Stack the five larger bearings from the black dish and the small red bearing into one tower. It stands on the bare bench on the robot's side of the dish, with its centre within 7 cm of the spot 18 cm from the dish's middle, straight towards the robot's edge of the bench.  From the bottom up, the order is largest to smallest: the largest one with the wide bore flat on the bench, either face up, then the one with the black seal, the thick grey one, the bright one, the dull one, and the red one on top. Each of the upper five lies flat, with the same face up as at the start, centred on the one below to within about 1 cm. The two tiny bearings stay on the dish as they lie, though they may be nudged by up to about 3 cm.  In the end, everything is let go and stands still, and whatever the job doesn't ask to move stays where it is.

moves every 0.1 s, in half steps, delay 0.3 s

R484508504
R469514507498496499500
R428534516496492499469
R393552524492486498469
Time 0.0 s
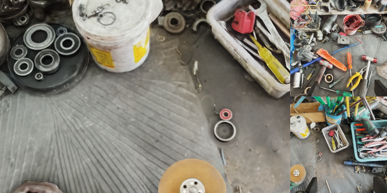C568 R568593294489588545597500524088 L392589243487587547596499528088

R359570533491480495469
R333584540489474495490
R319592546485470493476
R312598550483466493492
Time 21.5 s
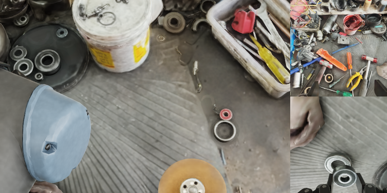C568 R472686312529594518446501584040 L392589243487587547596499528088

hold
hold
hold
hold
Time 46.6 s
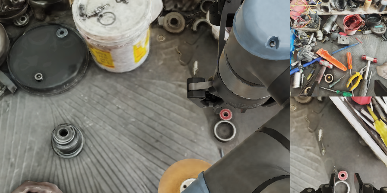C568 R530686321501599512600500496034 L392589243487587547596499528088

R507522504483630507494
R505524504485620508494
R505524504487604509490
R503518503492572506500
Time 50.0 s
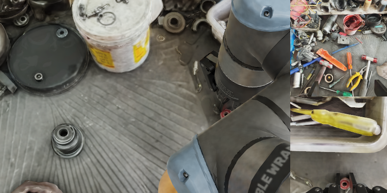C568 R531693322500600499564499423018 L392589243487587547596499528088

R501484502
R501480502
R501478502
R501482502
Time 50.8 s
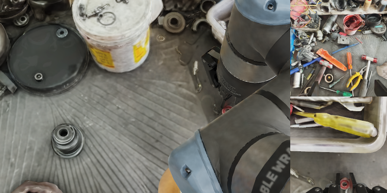C568 R532690322500600500564500423018 L392589243487587547596499528088

hold
hold
hold
hold
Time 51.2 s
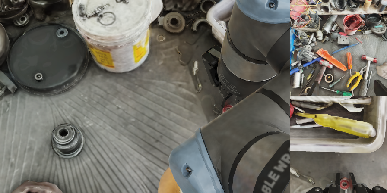C568 R532689322500600500564500423018 L392589243487587547596499528088

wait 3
R496486499
R494470498
R450454491
R408440485
R356438478500502500490
R319440471
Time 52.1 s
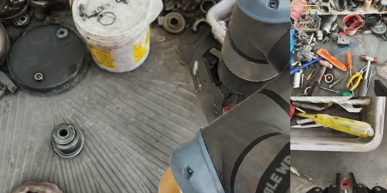C568 R531687322500600500564500423018 L392589243487587547596499528088

R293444465500504500490
R278448460
R276460460
R277468458498504499490
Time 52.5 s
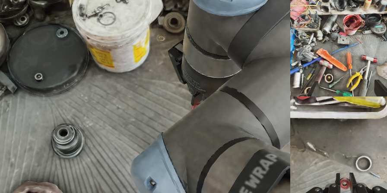C568 R514680319500600500563500422018 L392589243487587547596499528088

R306490465
R334510469
R385526478
R427538486
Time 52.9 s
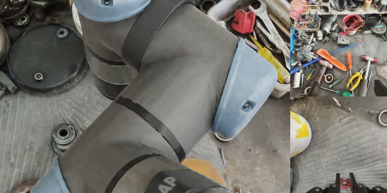C568 R487675315500600500562500421018 L392589243487587547596499528088

R461534492
R478528496
R490520499
R494512500
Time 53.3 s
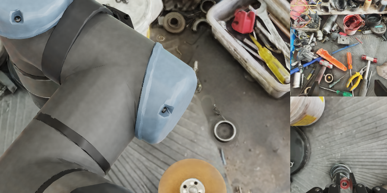C568 R474678312500600500561499421018 L392589243487587547596499528088

R498508499
R498506499
R500504500
R500504500
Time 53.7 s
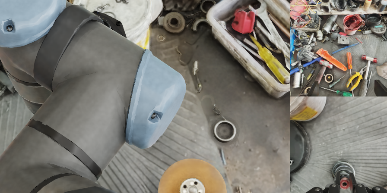C568 R473680312500600500561500421018 L392589243487587547596499528088

hold
hold
hold
hold
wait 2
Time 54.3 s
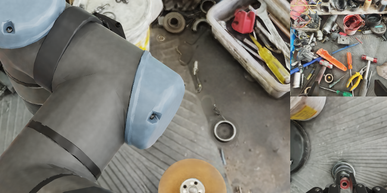C568 R473681312500600499561499421018 L392589243487587547596499528088

hold
R500498500502500501516
R500498500502500501516
R500496500502500501516
R500496500500500500516
R501480498500500500540
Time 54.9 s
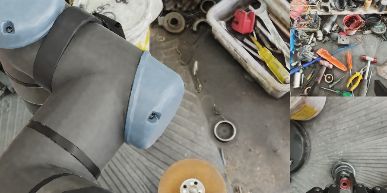C568 R473681312500600499561499421018 L392589243487587547596499528088

R499466498500500500540
R493440494500500500540
R488416492500500500540
R483402488500500500540
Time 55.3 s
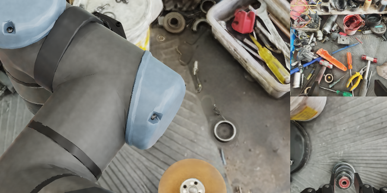C568 R473680312500600500561500421034 L392589243487587547596499528088

R479394485500500500532
R479406485500500500517
R481420486500500500515
R486442490500500500511
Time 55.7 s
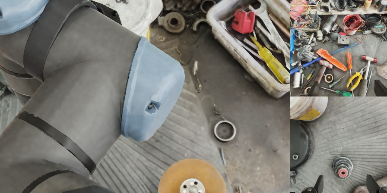C568 R472670311500600500561500421073 L392589243487587547596499528088

R490460493
R493476496
R496486499
R496492499
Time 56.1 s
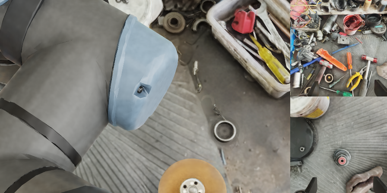C568 R470661309500600500561500421088 L392589243487587547596499528088

R498496499
hold
hold
hold
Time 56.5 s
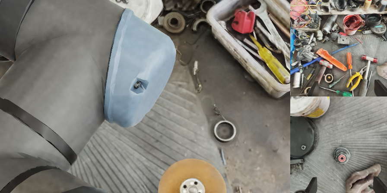C568 R470660309500600500561500421088 L392589243487587547596499528088

hold
hold
hold
hold
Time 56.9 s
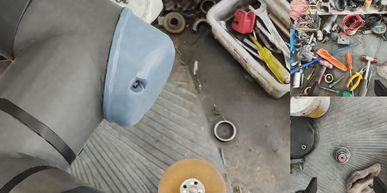C568 R469659309500600500561500421088 L392589243487587547596499528088

hold
hold
hold
hold
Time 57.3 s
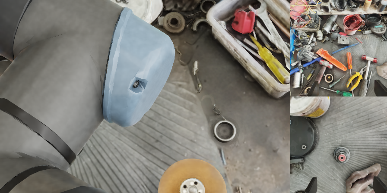C568 R469659309500600500561500421088 L392589243487587547596499528088

hold
hold
hold
hold
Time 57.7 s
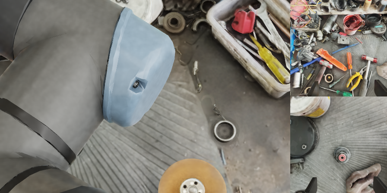C568 R469659309500600500561500421088 L392589243487587547596499528088

done
